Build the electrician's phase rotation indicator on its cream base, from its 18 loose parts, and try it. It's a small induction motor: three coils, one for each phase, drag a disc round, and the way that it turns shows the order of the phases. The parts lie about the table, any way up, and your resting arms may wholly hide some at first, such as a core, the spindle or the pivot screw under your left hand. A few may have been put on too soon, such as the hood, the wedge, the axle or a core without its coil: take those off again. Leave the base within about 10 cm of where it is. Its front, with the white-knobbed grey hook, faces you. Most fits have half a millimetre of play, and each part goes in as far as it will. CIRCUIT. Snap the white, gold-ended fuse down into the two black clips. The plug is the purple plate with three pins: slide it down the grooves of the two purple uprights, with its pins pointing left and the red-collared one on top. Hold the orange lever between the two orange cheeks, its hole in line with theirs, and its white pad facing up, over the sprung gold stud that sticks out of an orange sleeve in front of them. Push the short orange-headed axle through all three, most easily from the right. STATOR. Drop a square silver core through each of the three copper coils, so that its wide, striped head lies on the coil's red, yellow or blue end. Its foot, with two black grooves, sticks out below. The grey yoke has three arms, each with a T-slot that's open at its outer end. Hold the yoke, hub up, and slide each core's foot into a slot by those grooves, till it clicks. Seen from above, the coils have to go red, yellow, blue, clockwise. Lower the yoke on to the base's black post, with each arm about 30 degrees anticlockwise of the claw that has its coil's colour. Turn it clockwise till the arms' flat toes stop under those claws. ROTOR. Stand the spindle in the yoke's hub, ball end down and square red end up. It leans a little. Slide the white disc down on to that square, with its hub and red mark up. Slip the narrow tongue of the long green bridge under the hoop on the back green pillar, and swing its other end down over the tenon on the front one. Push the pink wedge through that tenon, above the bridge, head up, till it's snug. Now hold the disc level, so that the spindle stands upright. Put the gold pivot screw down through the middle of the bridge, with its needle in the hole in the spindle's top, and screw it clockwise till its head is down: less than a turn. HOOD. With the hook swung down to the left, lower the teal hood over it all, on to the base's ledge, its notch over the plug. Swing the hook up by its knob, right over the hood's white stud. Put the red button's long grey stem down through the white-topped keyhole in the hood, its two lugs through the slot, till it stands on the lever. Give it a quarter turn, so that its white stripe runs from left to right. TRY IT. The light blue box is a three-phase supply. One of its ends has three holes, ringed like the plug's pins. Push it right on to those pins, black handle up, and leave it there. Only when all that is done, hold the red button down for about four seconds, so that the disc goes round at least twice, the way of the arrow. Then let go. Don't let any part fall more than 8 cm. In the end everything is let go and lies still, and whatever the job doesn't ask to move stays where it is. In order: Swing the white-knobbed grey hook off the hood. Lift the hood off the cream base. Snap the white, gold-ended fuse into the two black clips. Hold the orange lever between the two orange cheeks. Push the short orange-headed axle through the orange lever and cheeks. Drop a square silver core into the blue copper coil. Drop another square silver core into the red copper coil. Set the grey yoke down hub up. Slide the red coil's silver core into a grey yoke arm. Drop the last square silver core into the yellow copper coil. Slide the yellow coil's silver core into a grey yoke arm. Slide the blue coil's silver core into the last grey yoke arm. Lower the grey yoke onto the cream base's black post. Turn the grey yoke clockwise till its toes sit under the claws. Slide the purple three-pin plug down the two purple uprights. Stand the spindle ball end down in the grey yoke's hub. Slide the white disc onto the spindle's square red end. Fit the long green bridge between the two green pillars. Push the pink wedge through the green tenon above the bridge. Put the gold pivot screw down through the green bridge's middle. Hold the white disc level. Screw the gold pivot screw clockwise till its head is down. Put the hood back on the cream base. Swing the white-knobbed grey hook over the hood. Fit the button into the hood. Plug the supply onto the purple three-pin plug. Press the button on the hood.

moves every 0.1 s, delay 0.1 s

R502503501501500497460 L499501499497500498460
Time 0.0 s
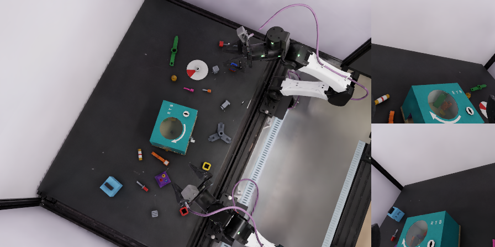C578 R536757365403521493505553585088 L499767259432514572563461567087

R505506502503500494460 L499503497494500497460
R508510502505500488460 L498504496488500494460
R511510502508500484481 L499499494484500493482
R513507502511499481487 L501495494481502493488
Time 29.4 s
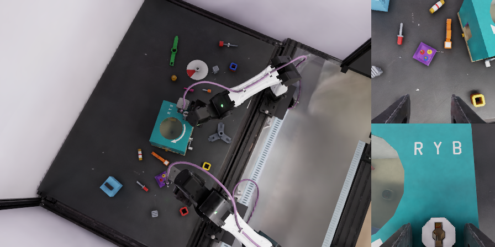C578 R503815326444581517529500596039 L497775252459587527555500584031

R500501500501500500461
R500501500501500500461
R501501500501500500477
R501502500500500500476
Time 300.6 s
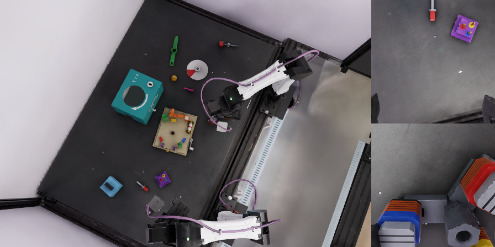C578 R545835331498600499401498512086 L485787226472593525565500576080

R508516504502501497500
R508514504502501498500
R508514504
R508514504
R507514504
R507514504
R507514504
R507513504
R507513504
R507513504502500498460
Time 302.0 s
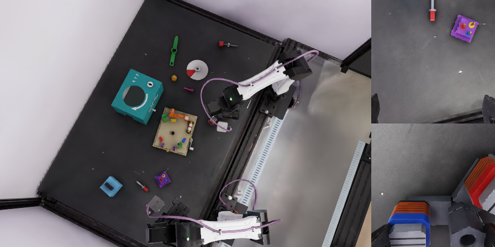C578 R546836331499600499401499512067 L485787226472593525565500576080

R506515504502500499460
R506515504
R506515504
R506515504
R506515504
R506515504
R506515504
R506515504
R506515504
R503506502501500499514 L500500500500500500460
R500497499500500500509 L500500500500500500460
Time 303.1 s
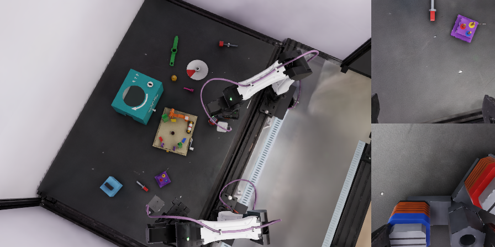C578 R546835331499600499401499512067 L485787226472593525565500576066

R500490499500500500508 L500500500500500500467
R501482500 L500500500500500500491
R502471500 L500500500500500500495
R505462502
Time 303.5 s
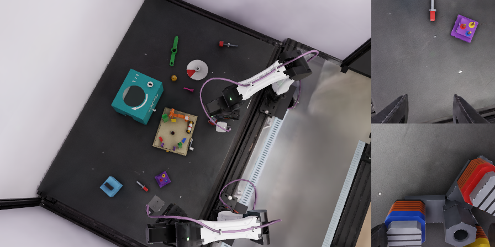C578 R544833330498600499401498512076 L485787226472593525565500576034

R507453502 L503502506
R510449504 L506504512500500498500
R514450506 L509505516
R516451507500504496500 L515509523500499496500
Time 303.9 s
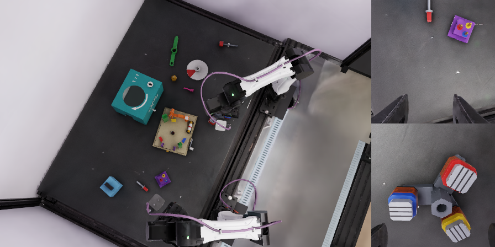C578 R541818329495600498401495512076 L486788229474593526566498575034

R517452508500508496500 L519512528500497496500
R516456508499510496500 L519512530501497496500
R516460508498513497500 L518513531500495495500
R517464509498516497500 L516513531500493495500
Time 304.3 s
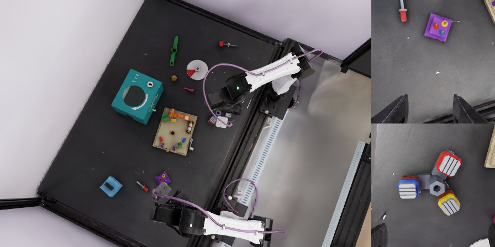C578 R541805329494600497402495517076 L493791239480594527569494572034

R516465509497518497500 L517514534500493494500
R515474508497515498500 L511511523500492496500
R515477512496515498500 L510510523499492496500
R517481516496516498500 L511512526499492496500
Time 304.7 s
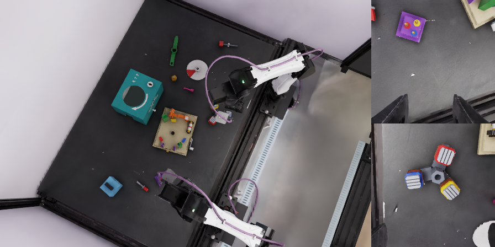C578 R543797330494600497405495530076 L498794249485595528568490573034

R516478519495518499500 L515515534498494495500
R514481514496514500500 L510514525498494495500
R515483515495514501500 L508514525497493495500
R515487517495515501500 L509515527497492496500
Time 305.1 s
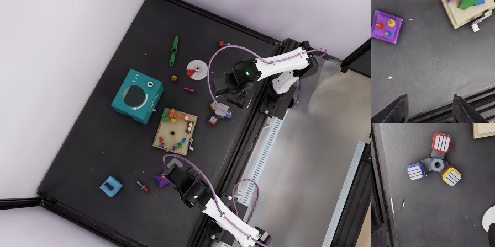C578 R544793335493600496409495542076 L503797259491596527568486572034

R515488522495518501500 L515516535496494495500
R514491518496514500500 L511513527497495496500
R515495517496513500500 L509513527497493497500
R515498517495514499500 L509511529497493498500
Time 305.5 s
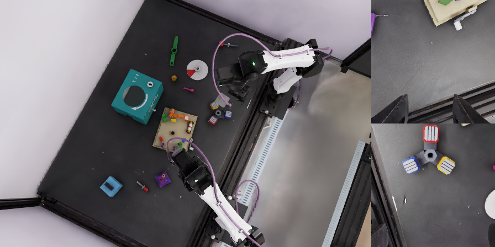C578 R546789341489599494417494555076 L509801268497597523566484574034

R516499520495516500500 L513512537496495498500
R516500516496513499500 L509508530498495499500
R516502514496513499500 L506505532499494500500
R515503515495514499500 L507503534499494501500
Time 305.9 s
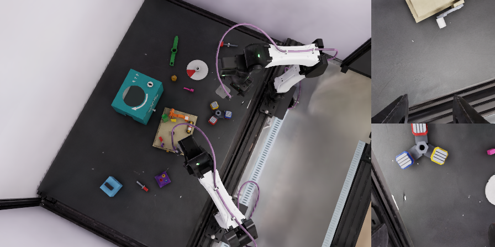C578 R548787347485599494425493565076 L515806276502598518565485574034

R516505519495516499500 L511505541498495500500
R514504515496513499500 L509505533498496500500
R513504513495512500500 L508506532498495501500
R512505514495513501500 L509505533498495502500
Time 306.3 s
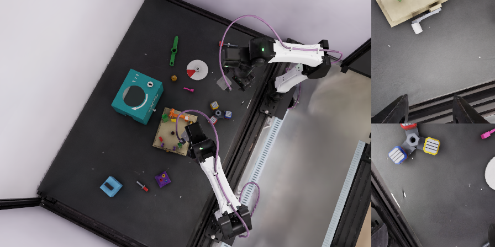C578 R550787353483598494434493575076 L519809286505599514564486575034

R513506518495516501500 L513506541497496502500
R510504513496513501500 L510506532498497502500
R508503512496512502500 L509507531497496502500
R507504513495513503500 L509506531497496503500
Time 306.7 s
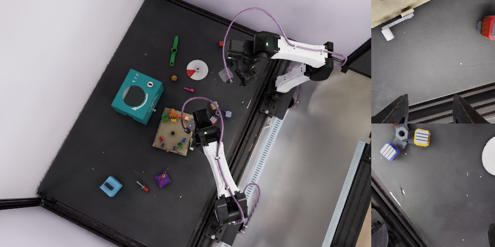C578 R553787358481598495446494584076 L525812297506599510564488576034

R509505518495516503500 L513507539497496503500
R507505513496513503500 L512507527496497503500
R507504513496512504500 L512509524495497503500
R506505514496512504500 L511507526496496504500
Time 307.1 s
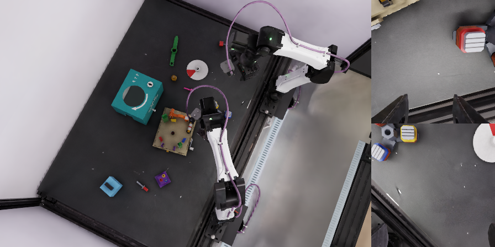C578 R555787364478598495457495590076 L530815308506599508563490577034

R507505519495516504500 L514508535496497504500
R505504513496512504500 L512508525495498504500
R505504513496512504500 L512510523495498504500
R506504515496513504500 L511509522494497504500
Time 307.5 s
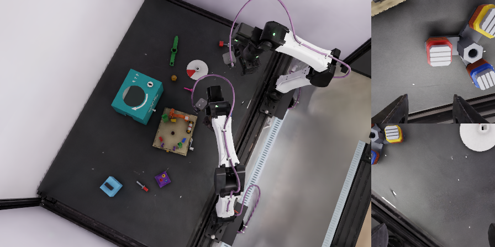C578 R557787370475597497470495595076 L535818319505600507563492577034

R507504520496515505500 L513508529495497505500
R509504527496519506500 L515512529495498505500
R510505531496520507500 L514515523494498505500
R507504523497515506500 L507510510494497504500
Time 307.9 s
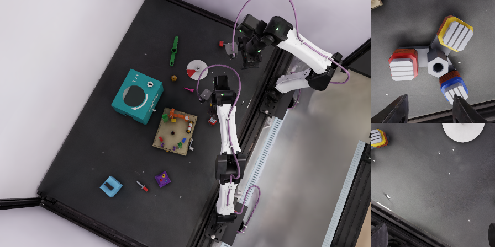C578 R560787379472596500491497600076 L540822331503600506563493577034

R505504521497512506500 L500510501495497504500
R504504518498509506500 L496509494496497504500
R504504520498510506500 L495510494497498504500
R504505519498508505500 L495512494497499503500
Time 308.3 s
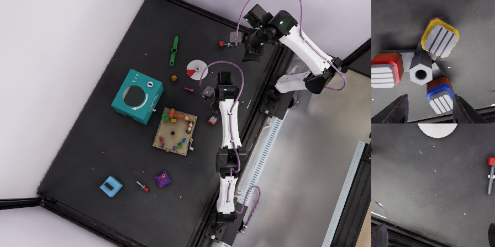C578 R562787387469595504507498600076 L542824333503600503562496578034

R502505514498505504500 L496509494497499503500
R501506512498503504500 L496505497498499503500
R500506510498502503500 L496503498499499503500
R499505509499501503500 L496503498499499503500
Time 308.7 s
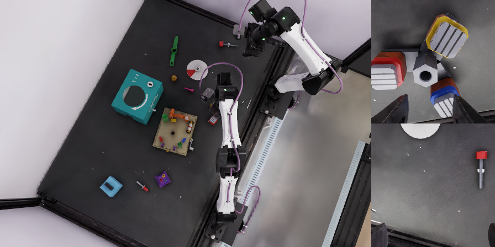C578 R564787392467594506515498599076 L542826332503600502562497579034

R499505508499501503500 L496503498499499503500
R499504508499501503500 L496503497499499503500
R500504509499502503500 L496503497498499503500
R499504506499500503500 L497502497
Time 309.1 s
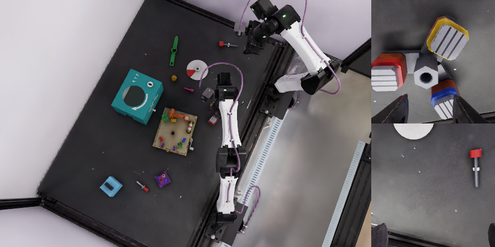C578 R565787394467594507518499598076 L541826332501600501561498579034

R497503504499499503500 L498501498
R496503501499498503500 L500500499
R496503501499498503500
R497502501500498503500
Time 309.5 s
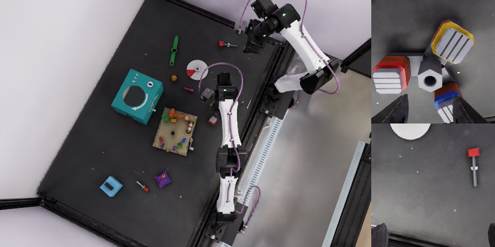C578 R565788395467594507519500598076 L540826332500600501561499579034

R497502501500498503500
R498503500
R499503499
R500503498
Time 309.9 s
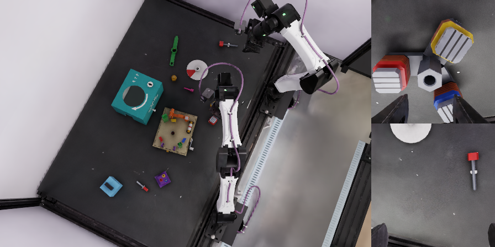C578 R564788395464593506517500599076 L540826332500600501561499579034

hold
hold
hold
hold
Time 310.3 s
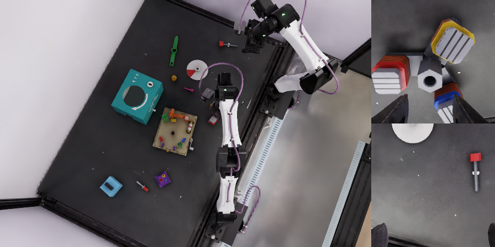C578 R564788395464593506517500599076 L540827332500600501561499579034

hold
hold
hold
hold
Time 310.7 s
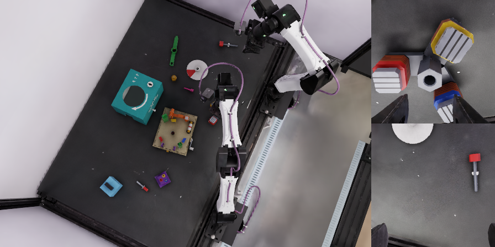C578 R564788395464593506517500599076 L540826332500600501561499579034

hold
L499507500
L497514500500498500500
L498514500
L497519499
L497519500
L497520500
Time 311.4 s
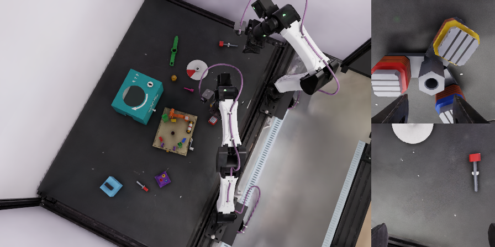C578 R564788395464593506517500599076 L541829331500600500561500580034

L497518501
L497516502
L497516502
L497518500
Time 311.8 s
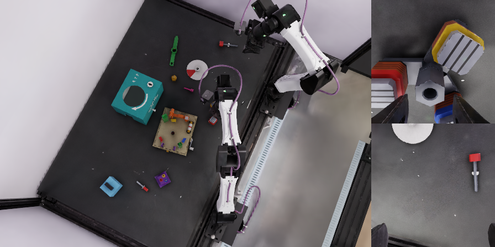C578 R564788395464593506517500599076 L541832332500600501561500580034

L498518499
L498517499
L498513499
L497511499
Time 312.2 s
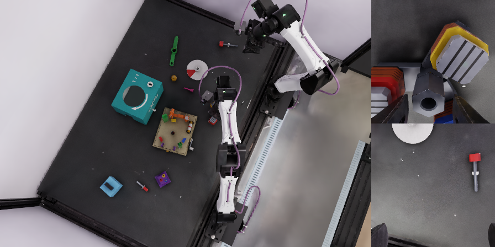C578 R564788395464593506517500599076 L541835332500600501560500580034

L497509498
L497509498
L497509497
L497509497
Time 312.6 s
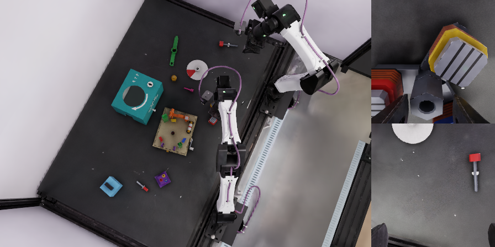C578 R564788395464593506517500599076 L541835332500600501560499580034

L498507497
L499503500
hold
hold
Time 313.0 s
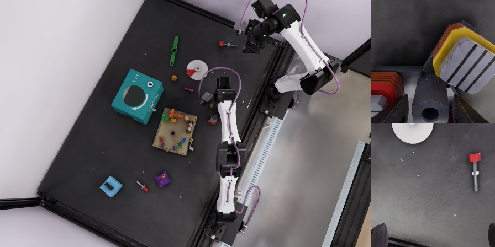C578 R564788395464593506517500599076 L541837331500600500560500580034

hold
L499500500500499500467
L499500500500499500467
L499500500500500500478
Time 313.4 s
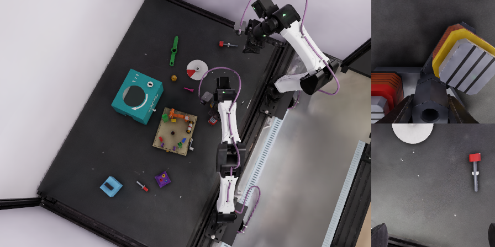C578 R564788395464593506517500599076 L541837331500600500560500580024

L499500500500500500478
L499500500500500500478
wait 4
L499491500
L499482500
L499471500
L499459501
L500443501
L501433500
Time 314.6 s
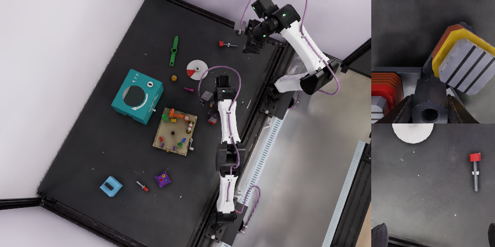C578 R564788395464593506517500599076 L540833332500600499560501580024

L501437497503500500490
L501447493502499500490
L501460488501498499490
L501465490503497499490
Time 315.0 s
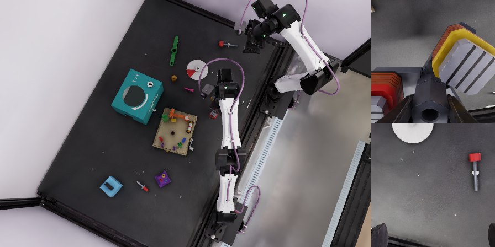C578 R564788395464593506517500599076 L540818333500600503559498581024

L501467494505497499490
L500465497507496499490
L499461497508496499490
L497457496509496499490
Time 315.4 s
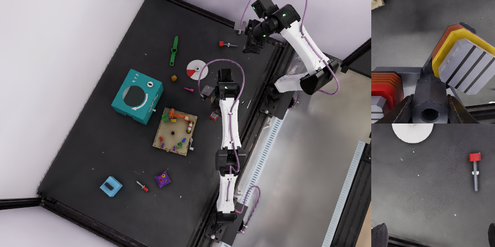C578 R564788395464593506517500599076 L540818332500600501557499582024

L494453496510496500490
L492449495511496500490
L489445493512495500490
L487443492513494500490
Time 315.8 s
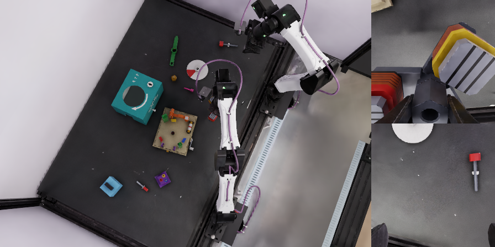C578 R564788395464593506517500599076 L537817331500600501553499585024

L484444490512494500490
L482449488509493500490
L475456483507491500490
L468461479506489500490
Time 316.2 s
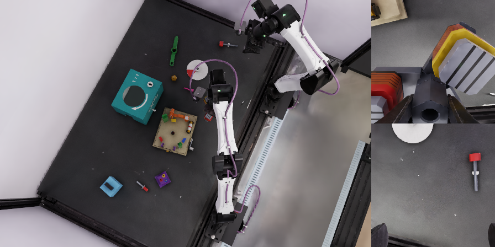C578 R564788395464593506517500599076 L531811329499600504547496588024

L465461479506488500490
L466461478506488500490
L471463481507489500490
L477466482506491500490
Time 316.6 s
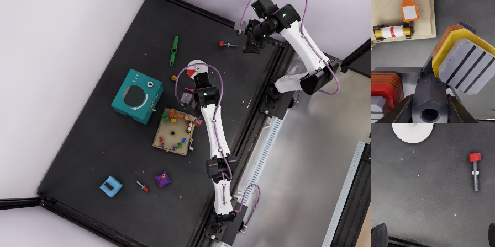C578 R564788395464593506517500599076 L519809325499600503536497593024

L476468480505490501490
L472469480506489501490
L466469477506487501490
L462469475506486501490
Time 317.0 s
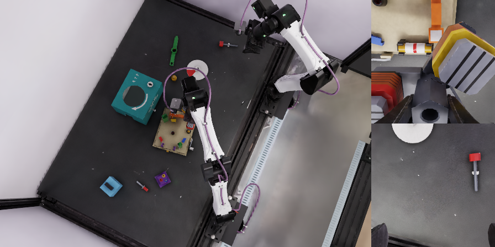C578 R564788395464593506517500599076 L510809321499600502525499597024

L472468481507490502490
L473470481506491502490
L476471482506492502490
L480471484506494502490
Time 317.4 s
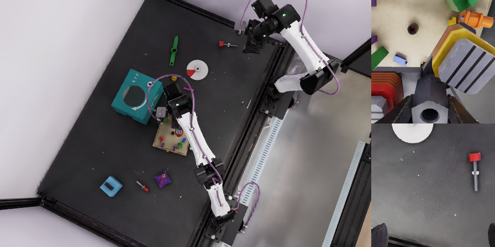C578 R564788395464593506517500599076 L497809315499600501512499599024

L481473485506495502490
L484474487505496502490
L490476490505498502490
L493478492504499501490
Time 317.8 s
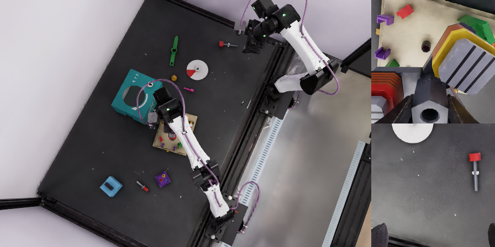C578 R564788395464593506517500599076 L489809311499600501503499600024

L498484494503500501490
L501488496502501500490
L503491498501502500490
L504491498
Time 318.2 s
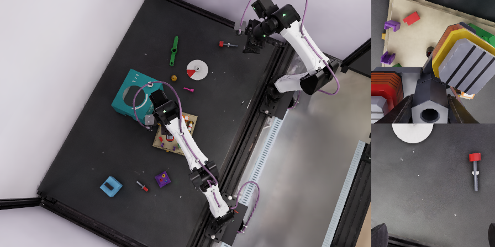C578 R564788395464593506517500599076 L488809310499600500501500600024

L504494498
L504497498
L504500498500502499490
L503498500
L501494502503502501490
L502494502503502501490
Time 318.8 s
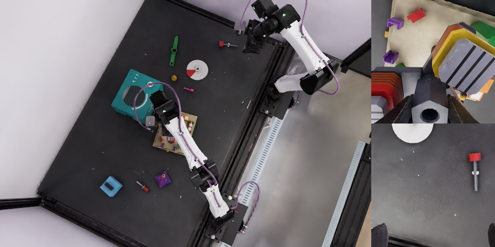C578 R564788395464593506517500599076 L488812309501600498501502600024

L502492501503502501490
L502490501503502501490
L502488501503502501490
L502488501503502501490
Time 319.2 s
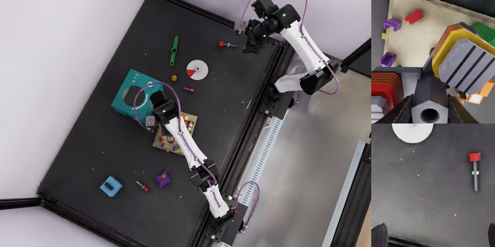C578 R564788395464593506517500599076 L488813309501600498501502600024

L502488501503502501490
L502488501503502501490
L502489501503501501490
L502489501503501501490
L502489501
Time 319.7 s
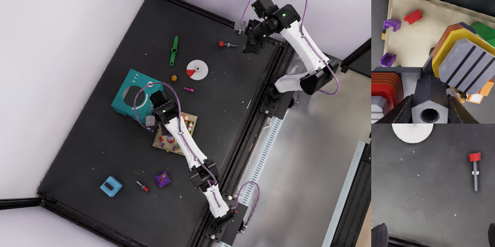C578 R564788395464593506517500599076 L488813309501600498502502600024

L501490501
L501492500
L500495500
hold
